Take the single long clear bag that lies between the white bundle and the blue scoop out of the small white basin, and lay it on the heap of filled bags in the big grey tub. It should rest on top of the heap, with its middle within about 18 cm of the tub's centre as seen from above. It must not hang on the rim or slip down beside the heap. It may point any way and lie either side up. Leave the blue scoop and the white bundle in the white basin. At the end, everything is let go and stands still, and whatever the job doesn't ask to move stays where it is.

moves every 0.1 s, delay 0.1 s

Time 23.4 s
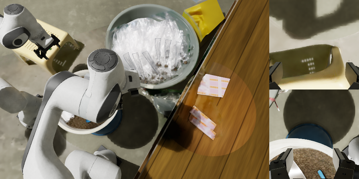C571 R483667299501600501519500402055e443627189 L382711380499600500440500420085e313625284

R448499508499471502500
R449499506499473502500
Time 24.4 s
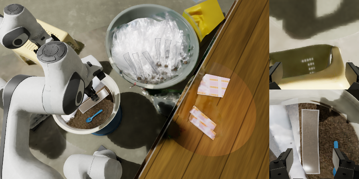C571 R456667304501600501566500425055e449627187 L382711380499600500440500420085e313625284

R492501505499496502500
R494501504499497502500
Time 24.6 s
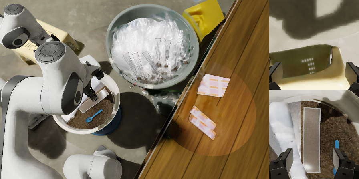C571 R455667304501600501568500426055e449627187 L382711380499600500440500420085e313625284

R494501504499498502500
R495501504
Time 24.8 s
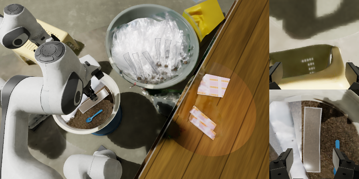C571 R454667304501600501568500427055e449627187 L382711380499600500440500420085e313625284

R497500504
R499500504
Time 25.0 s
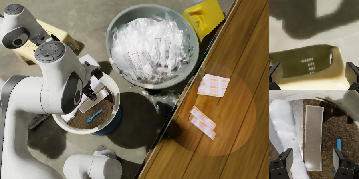C571 R453667304500600501569501427055e449626187 L382711380499600500440500420085e313625284

R500500503
hold
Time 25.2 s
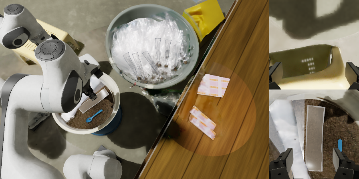C571 R453667305500600501569500428055e449626188 L382711380499600500440500420085e313625284

hold
hold
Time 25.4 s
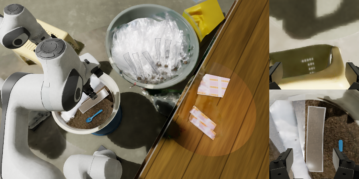C571 R453667305500600500569500428055e450626189 L382711380499600500440500420085e313625284

R500499498
R500500498
R501500498
R501500498
R501500498
R500500498
R504514500
R507529502500502500500
R508531503
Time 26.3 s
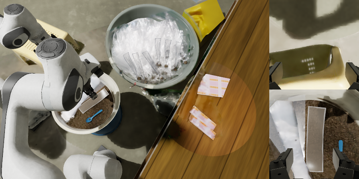C571 R453667306500600500569500428055e450626189 L382711380499600500440500420085e313625284

R509541503
R510545503500503499500
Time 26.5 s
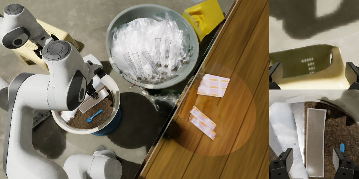C571 R454672306499600500568501427055e450626189 L382711380499600500440500420085e313625284

R511546504
R509537502
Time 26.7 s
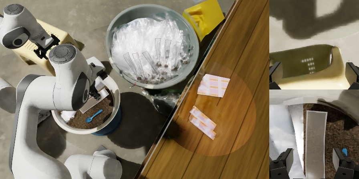C571 R455678307499600500568501426055e450626189 L382711380499600500440500420085e313625284

R508533500
R507528500
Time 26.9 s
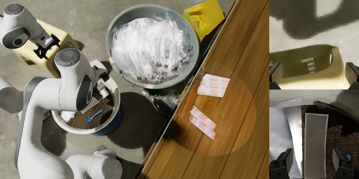C571 R456683308499600499567500426055e450626189 L382711380499600500440500420085e313625284

R506525500
R506523499
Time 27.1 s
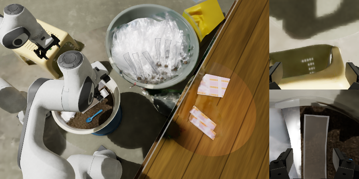C571 R456687308499600499567500426055e450626189 L382711380499600500440500420085e313625284

R506520499
R505518499
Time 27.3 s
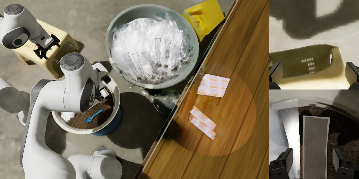C571 R456690308499600499567500426055e450626189 L382711380499600500440500420085e313625284

R505516499
R505515499
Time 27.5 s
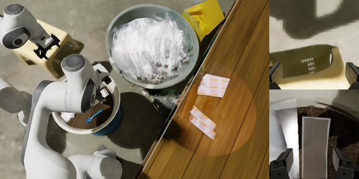C571 R456692308499600499567500426055e450626189 L382711380499600500440500420085e313625284

R505515499
R504514499
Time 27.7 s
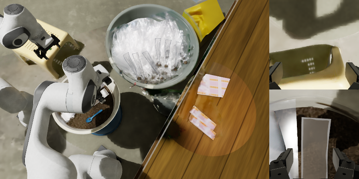C571 R456693308499600499567500426055e450626189 L382711380499600500440500420085e313625284

R504511499
R504509499
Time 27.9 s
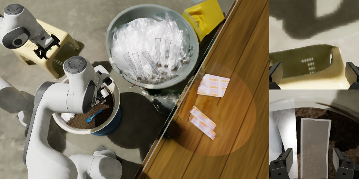C571 R457694308499600499567500426055e450626189 L382711380499600500440500420085e313625284

R504506499
R504505500
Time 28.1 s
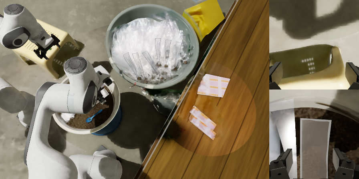C571 R457695308499600499567500426055e450626189 L382711380499600500440500420085e313625284

R504505500
R504505499
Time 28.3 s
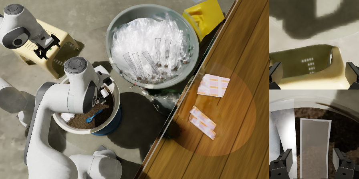C571 R457695308499600499567500426055e450626189 L382711380499600500440500420085e313625284

R504505499
R503503498
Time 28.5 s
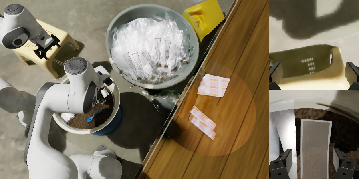C571 R457696308499600500567501425055e450626189 L382711380499600500440500420085e313625284

R503501498
R502500499
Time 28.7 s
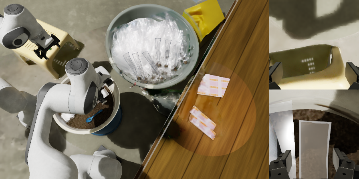C571 R457697308499600499566500425055e450626189 L382711380499600500440500420085e313625284

R501499499
R501498499
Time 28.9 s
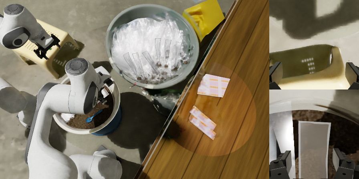C571 R457697308499600500566500425055e449626189 L382711380499600500440500420085e313625284

R501498498
R501499498
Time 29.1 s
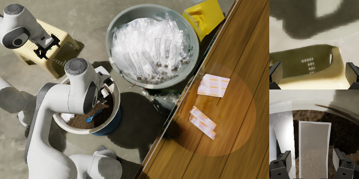C571 R457697308499600500566500425055e449626189 L382711380499600500440500420085e313625284

R501499498
R501500498
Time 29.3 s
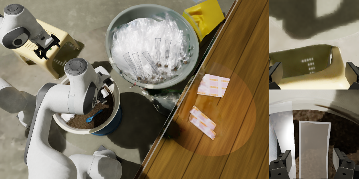C571 R457696308500600500566500425055e449626189 L382711380499600500440500420085e313625284

hold
hold
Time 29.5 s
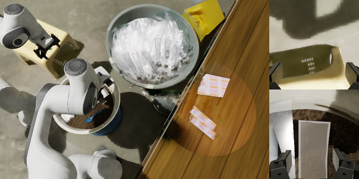C571 R457696308500600500566500425055e449626188 L382711380499600500440500420085e313625284

hold
hold
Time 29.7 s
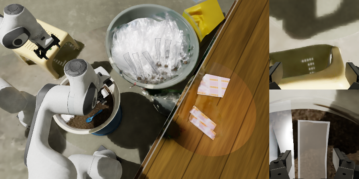C571 R457696308500600500566500425055e449626188 L382711380499600500440500420085e313625284

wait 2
R500500501500500500460
R500500501500500500460
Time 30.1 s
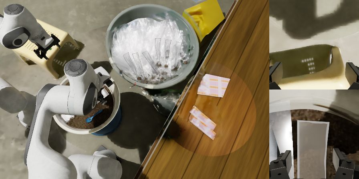C571 R458696308500600500567500425053e449626188 L382711380499600500440500420085e313625284

R500500501500500500460
R500501499499500500463
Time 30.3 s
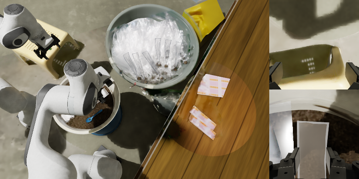C571 R458696308500600501567500425034e449626188 L382711380499600500440500420085e313625284

R500501499499500500468
R500501499499500500468
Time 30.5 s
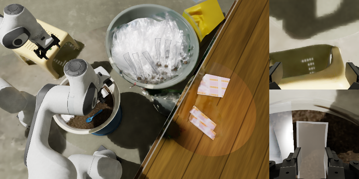C571 R458696308500600501567500425032e449626188 L382711380499600500440500420085e313625284

R500501499499500500469
hold
R500489499
R500477499
R500462500
